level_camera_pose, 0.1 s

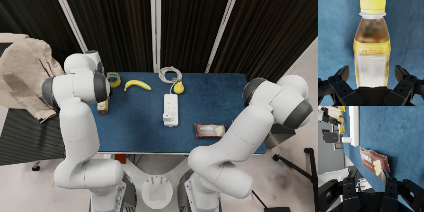R 460 1029 481, -90 44 -2, 44 90 2, 44. L -362 1077 673, 2 94 -34, 100 1 9, 85. Camera 1118, 1 87 50, 100 -1 0
R615757370410544498544590502044 L410769418502594466600501509085

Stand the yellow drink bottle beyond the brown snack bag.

R618756370409542497542591501044 L409772419503594466600500509085
